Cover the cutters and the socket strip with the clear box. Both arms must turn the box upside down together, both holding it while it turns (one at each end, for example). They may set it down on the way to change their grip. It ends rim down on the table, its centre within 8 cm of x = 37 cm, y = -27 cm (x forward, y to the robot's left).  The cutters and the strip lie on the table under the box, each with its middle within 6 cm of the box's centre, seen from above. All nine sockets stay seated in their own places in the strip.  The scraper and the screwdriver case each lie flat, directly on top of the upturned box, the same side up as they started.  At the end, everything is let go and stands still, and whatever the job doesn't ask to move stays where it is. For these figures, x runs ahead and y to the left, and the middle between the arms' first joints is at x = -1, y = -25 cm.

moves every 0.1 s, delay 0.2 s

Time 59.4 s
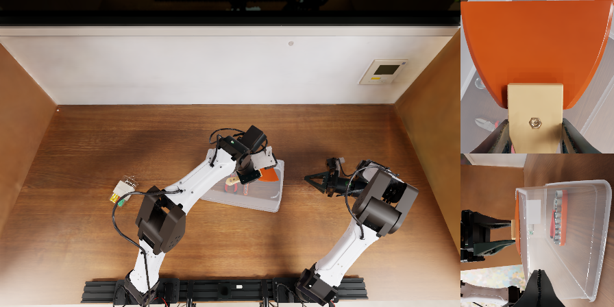C562 R563701331407519530519598497000 L516699332530595512533501406034

L501502496
L500502497
L500502497
L500502497
L500502497
L500502497
L500502498
L499502498
L499502499
L499502499
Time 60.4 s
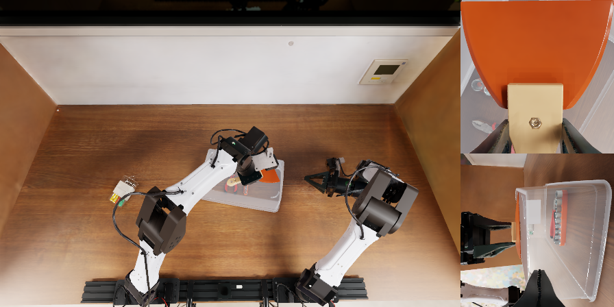C562 R563701331407519530519598497000 L517699331530595511532501405034

hold
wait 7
L499502500499500500529
L499501500499500500529
L500501501500500500524
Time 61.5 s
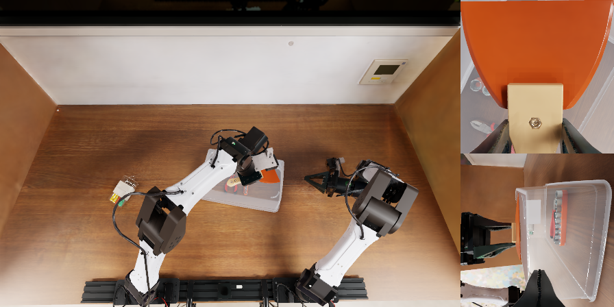C562 R563701331407519530519598497000 L517699331530595511532500405036

L498499508
L498499508
L498499508
L498490508
L498481507
L489469506502497500500
L481458508504495499500
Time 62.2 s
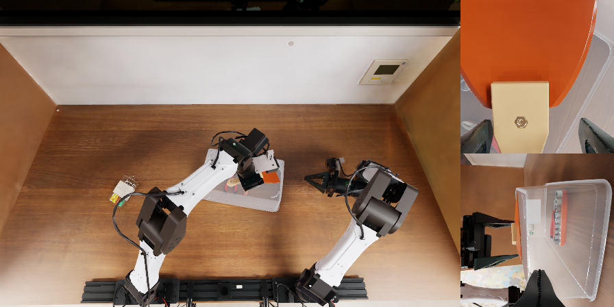C562 R563701331407519530519598497000 L517700328530595507531497405061

L460459510506491498531
L441459510508488497531
L424460506508485497514
L420464504508485498500
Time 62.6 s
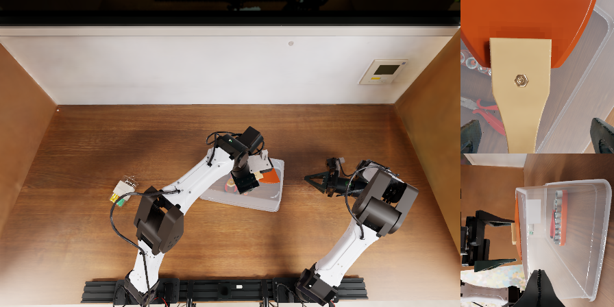C562 R563701331407519530519598497000 L508698326524597502536493407085

L420470502508486499500
L420475501507487500500
L420477500507487500500
L420478499507488501500
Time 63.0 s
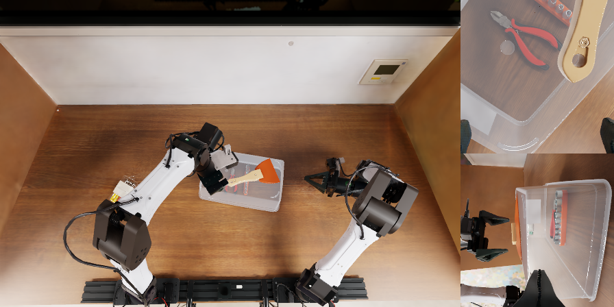C562 R563701331407519530519598497000 L481694326523597506552493415092

L420481497506488501500
L421484496506489502500
L421489495505489502500
L422492494505490502500
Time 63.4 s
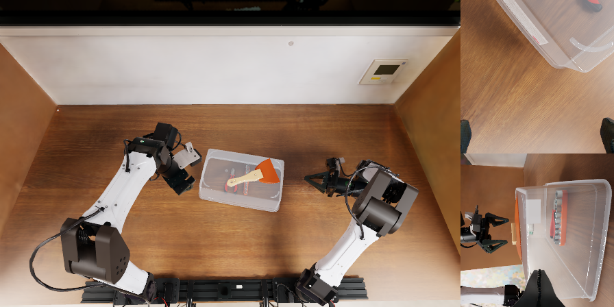C562 R563701331407519530519598497000 L453693326520598509567494426092

L422496494505490503500
L423498494505491503500
L427500496506492504500
L430503498505492504500
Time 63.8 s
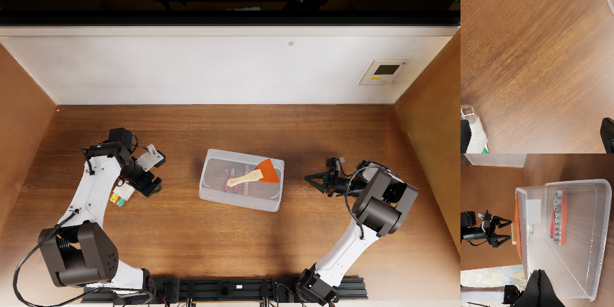C562 R563701331407519530519598497000 L425696323516598510579493439092

L441506499503494503500
L449505500502495503500
L461497505504497504500
L468490509506498505500
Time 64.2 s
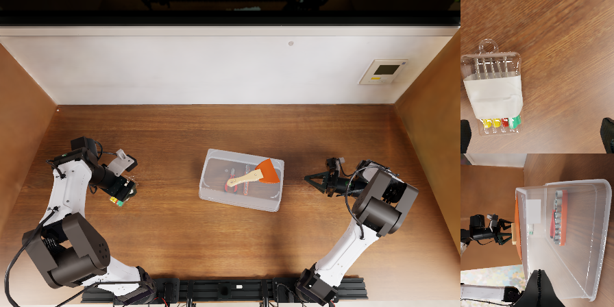C562 R563701331407519530519598497000 L404701320514598511586493449092

L477484513508500506500
L483483513507500506500
L487483512507500505500
L487483512507500505500
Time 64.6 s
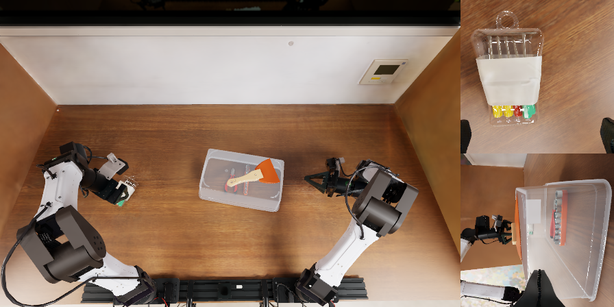C562 R563701331407519530519598497000 L398704319514598510587492451092

L488483512506500505500
L488483512506500505500
L490485510505499504500
L493491505503499503500
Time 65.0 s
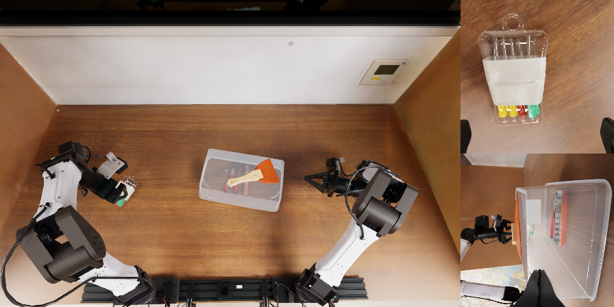C562 R563701331407519530519598497000 L396703320513598512587494450092

L496494502
L498495501
L499495501
L499496500
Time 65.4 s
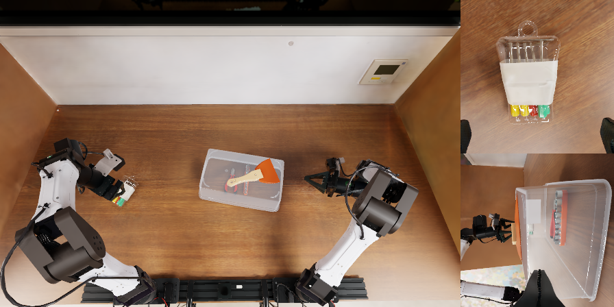C562 R563701331407519530519598497000 L395701322511598515587497451092

L500497500
L500497500
L500497500
L500497500
hold
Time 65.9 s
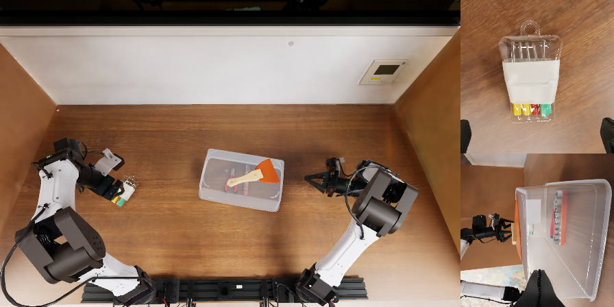C562 R563701331407519530519598497000 L394701322511598515587498451092

hold
hold
hold
L501507502
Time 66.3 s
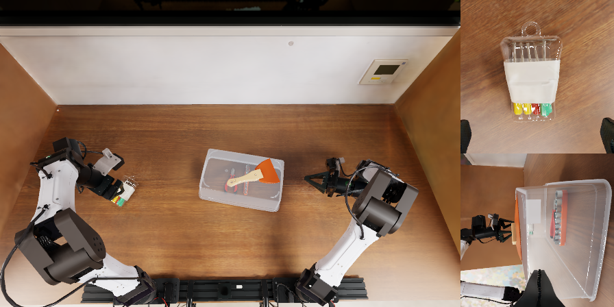C562 R563701331407519530519598497000 L394700322510598516587499451092

L502514505500499500500
L504528507499497499500
L508542504497496498500
L511553496493497496500
L513557491491498494500
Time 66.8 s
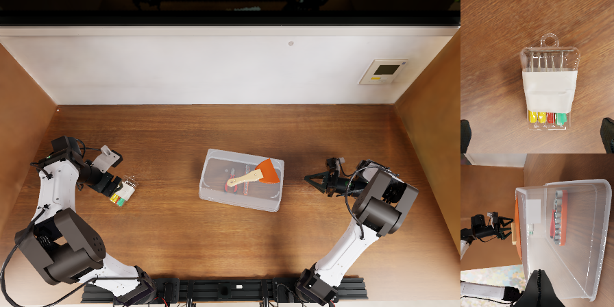C562 R563701331407519530519598497000 L392701327506597523588506453092

L512555489491499494500
L512551488492499495500
L512545487492500495500
L512541486492500495500
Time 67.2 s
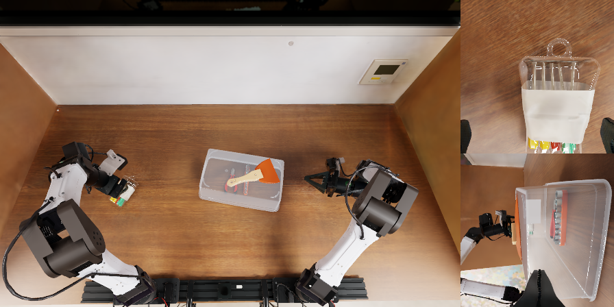C562 R563701331407519530519598497000 L392712328506597523589506454092

L512533487492500496500
L512528487492500496500
L512525487492500496500
L512525487492500496500
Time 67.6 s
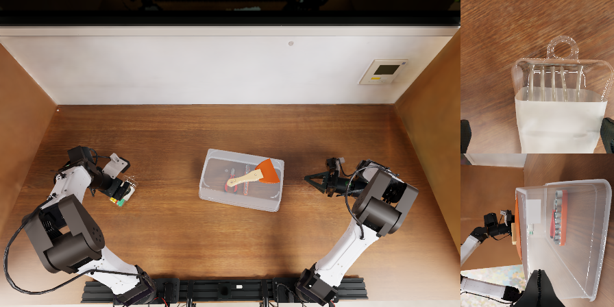C562 R563701331407519530519598497000 L392717328506597523589505455092

L512525487492501496500
L512525487492501496500
L510523488493500496500
L506513493496500498500
hold
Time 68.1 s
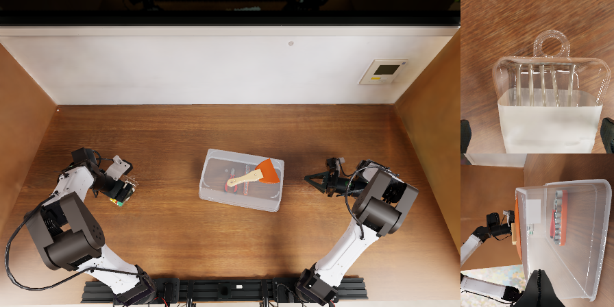C562 R563701331407519530519598497000 L394721326508598518589501454092

L500496502
L499496502
L499497501
L499497502
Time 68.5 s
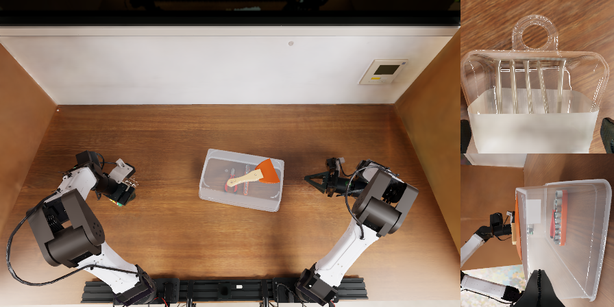C562 R563701331407519530519598497000 L395724324509598515589498454092

L499497501
L499497501
L499497501
L499497501
L499497501
L499497501501500500460
L500497501501500500460
L500497502501500500460
L500497501501500500460
L500497501501500500460
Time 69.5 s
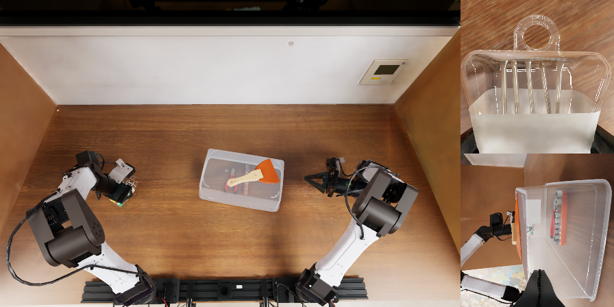C562 R563701331407519530519598497000 L395724324509598515589499454064

L500497501501500500460
L500488501
L500480501
L506465503
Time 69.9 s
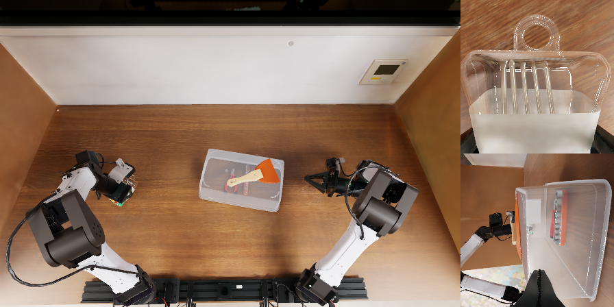C562 R563701331407519530519598497000 L395723324509598516589499454064

L509452510503499501490
L529448517504496502490
L549451521504494502490
L565457520502492501490
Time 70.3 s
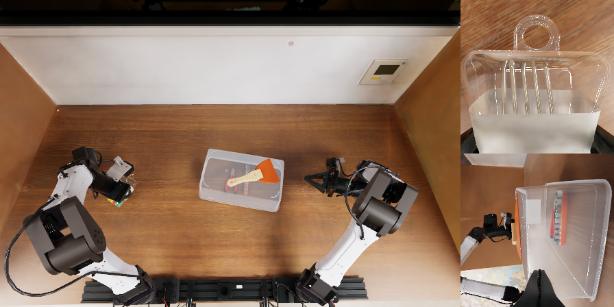C562 R563701331407519530519598497000 L398713323510599514589497454064

L567460517501488501490
L565460517501486501490
L564459518501484502490
L566464519501483502490
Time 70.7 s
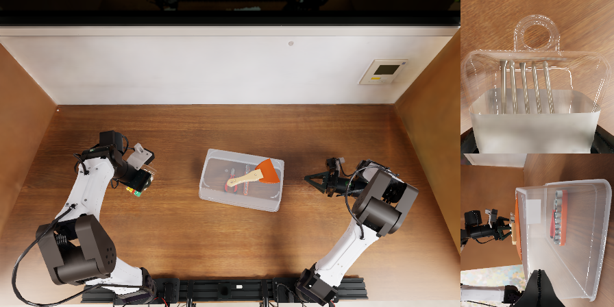C562 R563701331407519530519598497000 L422700327510598515589498455064

L568469519501483502490
L570484519500482502490
L572499520499482502490
L571511519497482503490
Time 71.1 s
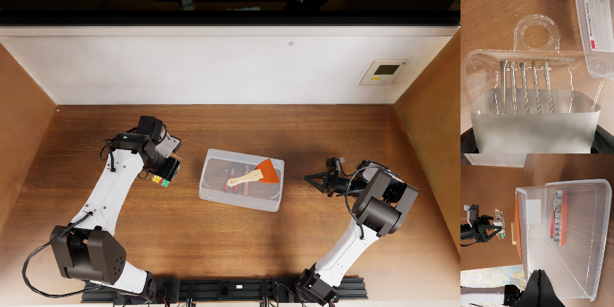C562 R563701331407519530519598497000 L447686332509598519592499462064

L570513518497482503490
L560514518498483503490
L551515517499484503490
L529523513500487504490
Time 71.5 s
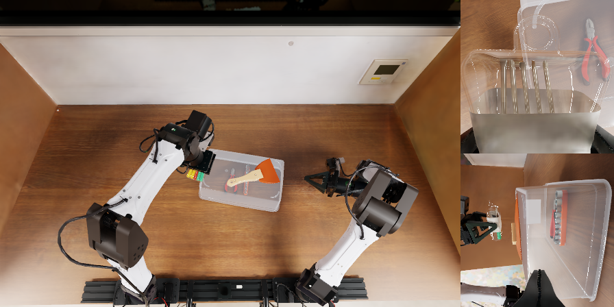C562 R563701331407519530519598497000 L474686336508598518596498471064

L513530510500490504490
L501531508500493504490
L496535503498496506490
L495531500496497506490
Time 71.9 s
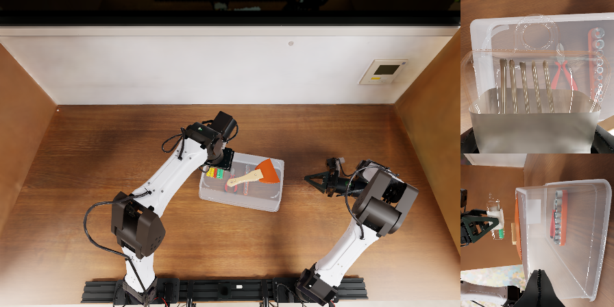C562 R563701331407519530519598497000 L486689339508598520598496480064

L495524500497498506490
L496520500497499505490
L496520500497499505490
L496519501497499505490
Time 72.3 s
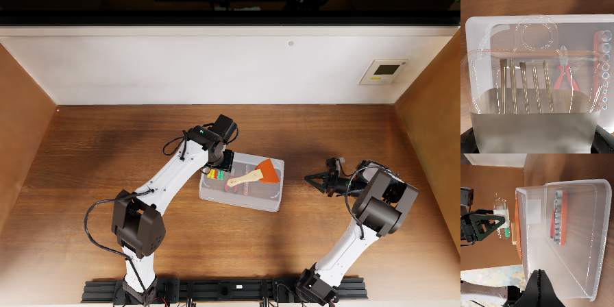C562 R563701331407519530519598497000 L486693339507598520598497482064

L496519500497499505490
L496517500498499505490
L497511500499499503490
L499504501
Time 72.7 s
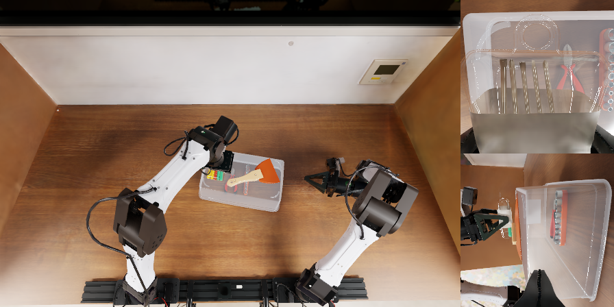C562 R563701331407519530519598497000 L485696339504598519599499483064

hold
hold
hold
L501499500500500500523
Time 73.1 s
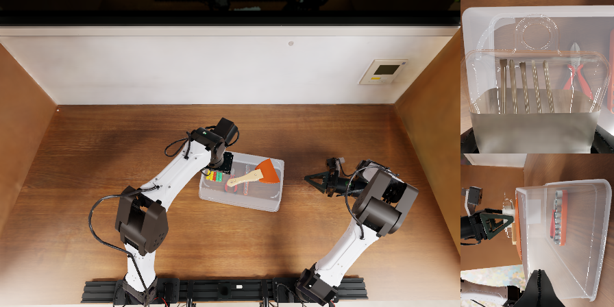C562 R563701331407519530519598497000 L485698339502598518599501484064

L501500500500500500523
L501500500500500500519
hold
hold
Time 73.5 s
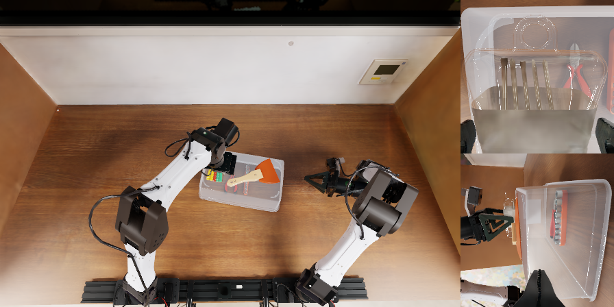C562 R563701331407519530519598497000 L485698339502598519599501484085

hold
L500491500
L500482500
L498465500
L498452502
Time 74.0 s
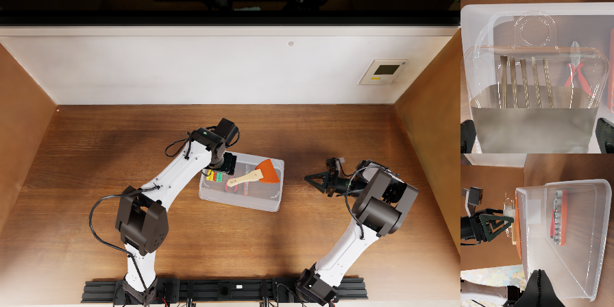C562 R563701331407519530519598497000 L484698338501599517599502484085

L482457492503500498500
L466468482504500498500
L458477473
L456476475504501498500
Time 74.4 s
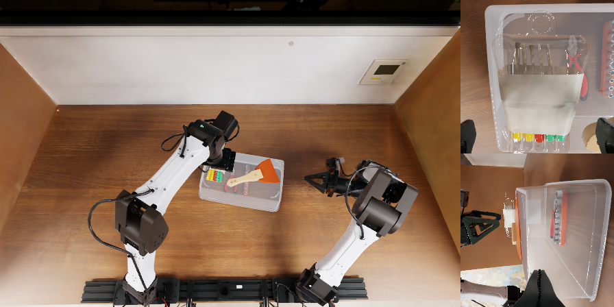C562 R563701331407519530519598497000 L482689336500599516599503484085

L468480481504502497500
L477486485502503498500
L487491491501503498500
L493492494501503498500
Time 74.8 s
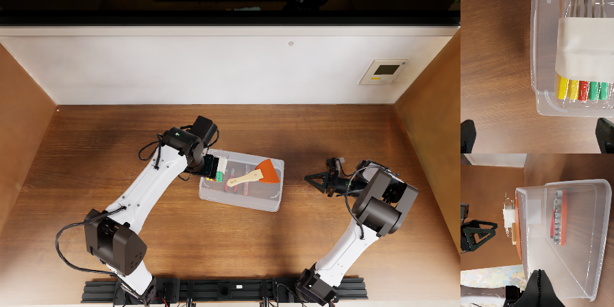C562 R563701331407519530519598497000 L470684329500599517599503485085

L496491495502502497500
L497490496502501497500
L497490496502501497500
L497489497502501497500
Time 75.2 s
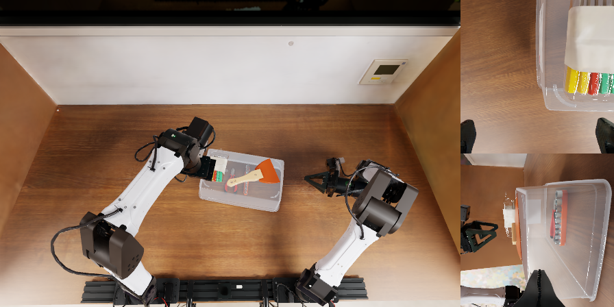C562 R563701331407519530519598497000 L468685328499599516599504484085

L498491497502501497500
L499495498
L501499498
hold
